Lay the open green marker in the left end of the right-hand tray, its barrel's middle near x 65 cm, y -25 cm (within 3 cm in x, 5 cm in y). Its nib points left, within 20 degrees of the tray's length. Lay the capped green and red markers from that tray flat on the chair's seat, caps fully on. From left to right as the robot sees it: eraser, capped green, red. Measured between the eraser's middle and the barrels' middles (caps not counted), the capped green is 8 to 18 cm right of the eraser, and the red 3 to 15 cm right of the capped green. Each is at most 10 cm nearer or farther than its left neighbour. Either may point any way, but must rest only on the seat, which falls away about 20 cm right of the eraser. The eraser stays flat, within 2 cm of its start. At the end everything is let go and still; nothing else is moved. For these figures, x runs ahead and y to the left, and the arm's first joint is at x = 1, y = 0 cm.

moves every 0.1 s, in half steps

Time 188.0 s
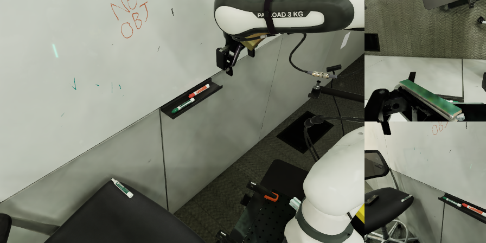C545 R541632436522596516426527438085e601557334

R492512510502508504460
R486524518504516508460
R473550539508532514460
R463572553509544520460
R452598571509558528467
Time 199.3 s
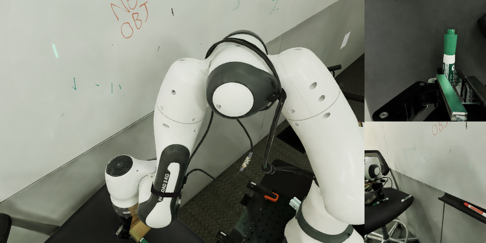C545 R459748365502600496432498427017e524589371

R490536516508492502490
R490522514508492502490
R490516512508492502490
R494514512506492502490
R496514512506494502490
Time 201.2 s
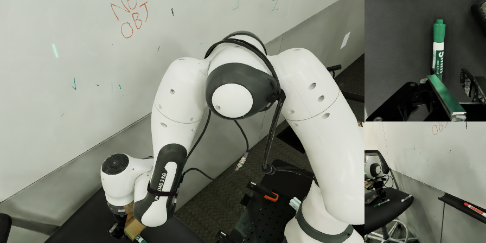C545 R454743367499600497433497426035e524588371

R497378600506496496500
R492414632504496496500
R482458651504496496500
R470488657
R460504651
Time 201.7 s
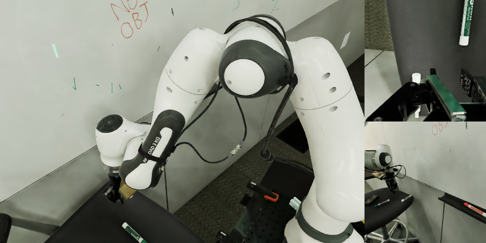C545 R449730393499600500433499426035e531584378

R452514647
R451516629
R453514615
R462510587
R470504567
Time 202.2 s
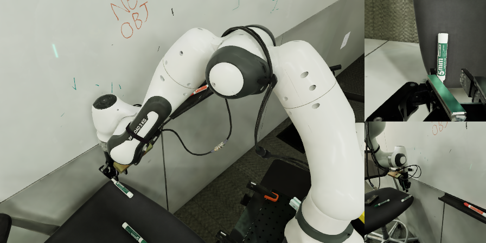C545 R442733415499600499433499426035e529593388

R481500539
R491496520
R498492510
R504490506
R506488504
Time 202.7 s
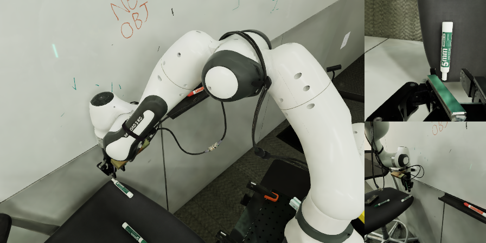C545 R439734418499600499433499425035e528596389

R504488504
R504490502
R504492500
R506494500
R506494500
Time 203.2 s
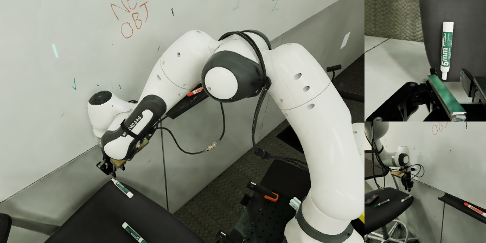C545 R439734419500600499434500424035e527596389

R506494502
R506494502
R506496500
R506498498
R506500496
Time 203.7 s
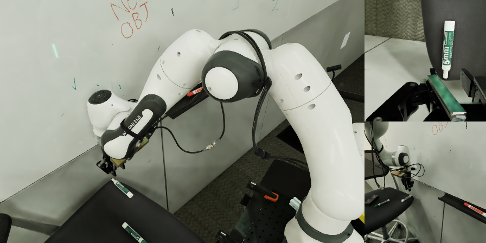C545 R440733419500600500434500424035e527596388

R504502496
hold
hold
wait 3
R498512496500502502500
R498524492
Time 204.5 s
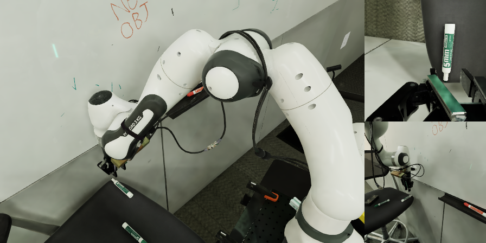C545 R441733418501600500435500424035e527596388

R498548486500504502500
R494568482502506502500
R490584482502506502500
R486594484502508504500
R484588492500506504500
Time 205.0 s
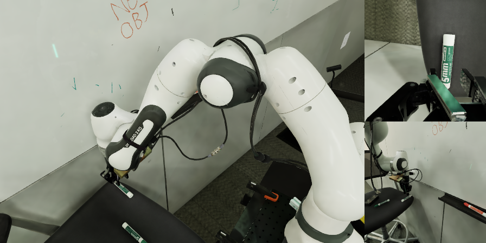C545 R442743414502600499434501425035e525599388

R482580500502506504500
R478562509502506504500
R474548511502506504500
R474538511502506504500
R474532509502506504500
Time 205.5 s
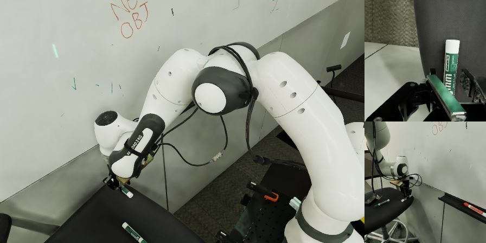C545 R443750414501600499434500425035e523605389

R476532509502504504500
R478532507502504502500
R478534507
R480534507
R480532507504504502500
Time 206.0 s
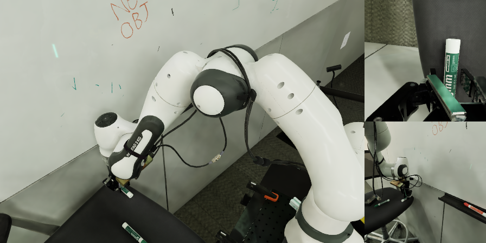C545 R442752414502600499434500425035e522606389

R480530507504504502500
R480528507504504504500
R480526507502504504500
R480526507502504504466
R482524508502504504466
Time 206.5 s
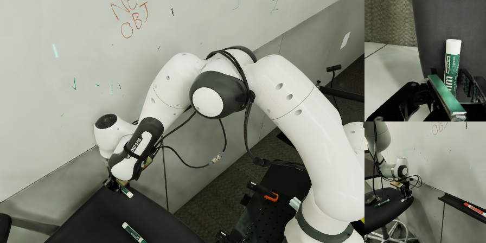C545 R442753414501600499434500425028e521607389

R482522508502504504469
R482522508502504504478
R482522506502504502483
R484522506502504502483
R488522504502504502483
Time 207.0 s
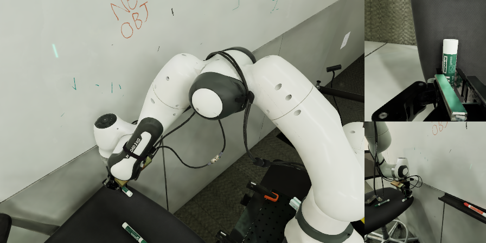C545 R441753415501600499433500426018e521608389

R492522502
R492522500
R494520500
R494520500
R494520500
R494520500
R494520500
R494520500
R494520500
R494520500
R494520500
R494520500
R494502500
R494484500
R496444500
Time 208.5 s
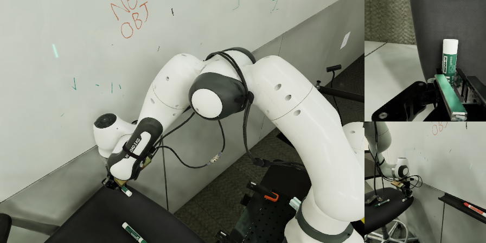C545 R440753415500600499432500426018e522607389

R498406498
R514362512502488500490
R537330521504476500490
R571338548508450500490
R598356571514430502490
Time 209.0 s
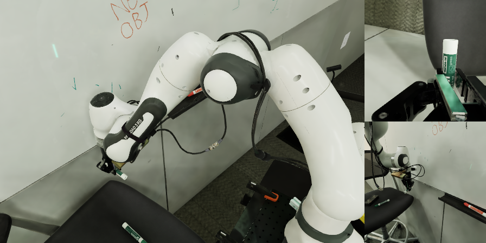C545 R439731422495600504443500418018e528595388

R616392585520416499490
R616422587522410501490
R608438583524408501490
R600446579526406499490
R596444579528406497490
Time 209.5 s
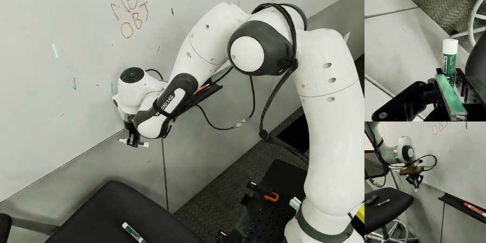C545 R456718443490598515493515401018e543582392

R592440582530406497490
R594438590532408495490
R599438599532410493490
R607442609532418491490
R609448617530424489490
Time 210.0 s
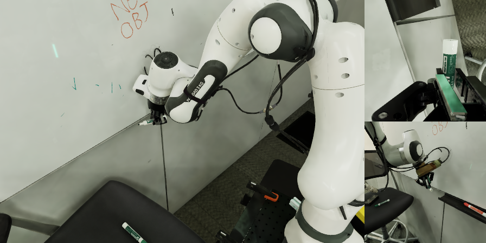C545 R473710465482595527544532416018e555577396

R611462621524442491490
R607472621516458494490
R593488612510474498490
R577500602504482500490
R544520583502488502490
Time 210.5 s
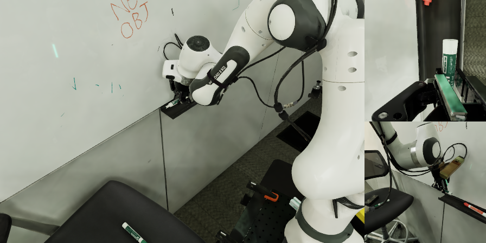C545 R495707487481593532560537429018e567577403

R520538567500492504490
R493556546498494504490
R479568533500494504490
R477562527500494504490
R479552523502494502490
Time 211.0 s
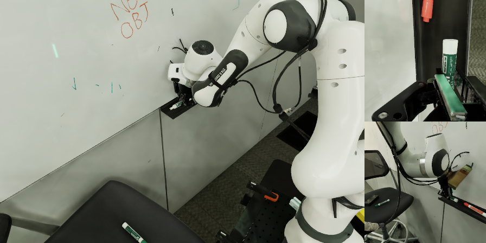C545 R497717493480593530560536429018e568585410

R483536520504494502490
R486524518504494502490
R488518516504494502490
R492514514504494500490
R492510512506494500490
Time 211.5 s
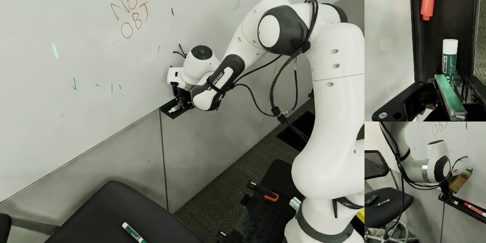C545 R496721495479593530561536429018e567589413

R494510510504494500490
R494510506
R496510506
R496510506
R496510506
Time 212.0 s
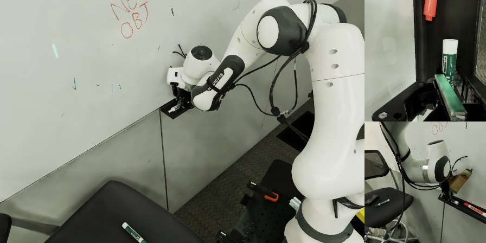C545 R496721495478593530561537430018e566589413

R496510504
R498510502
R500510500
R500510498
R502510498
R502510498
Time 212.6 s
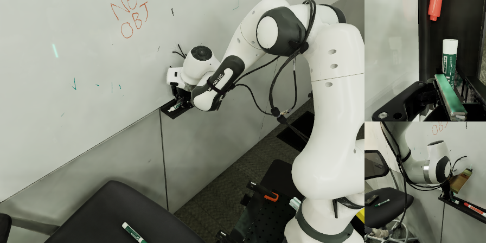C545 R495721496478592531562538432018e566590413

R502504498498500500514
R502498496498500500508
R504478496498500500508
R508462490
R524436501
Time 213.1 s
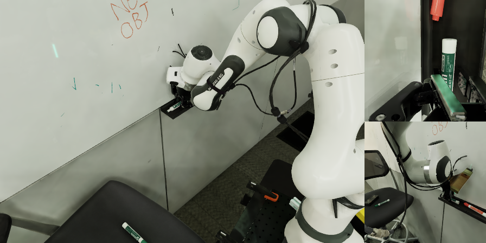C545 R495721497477592531562539432026e568590413

R540408515500500500500
R576418556502500504500
R604440587504498506500
R611466595504498508500
R601484595502498510500
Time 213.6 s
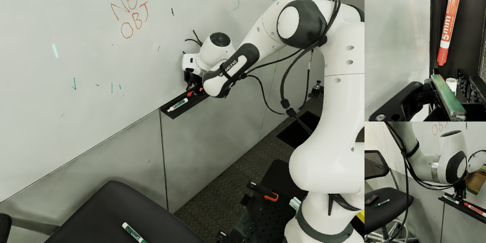C545 R510713510474590534561543433026e579589415

R564492576500498510500
R536492559500498510500
R507486534500498508500
R490480516498498506500
R486474506
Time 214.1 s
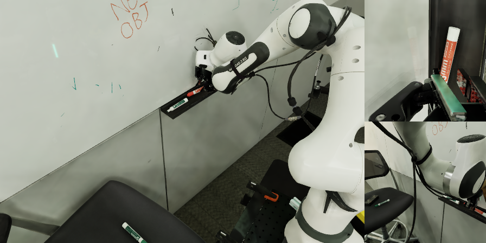C545 R518716519470589534559546434026e588595420

R488472502
R494472502
R498472502
R502476500
R504482498
